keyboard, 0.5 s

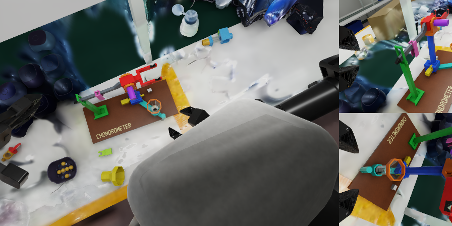R 22 774 132, -60 70 39, 55 0 83, 65. L -368 603 158, 32 60 73, -51 76 -40, 26. Camera 873, 0 98 20, 100 0 0

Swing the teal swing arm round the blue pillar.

R> a8 f10 w1 e1
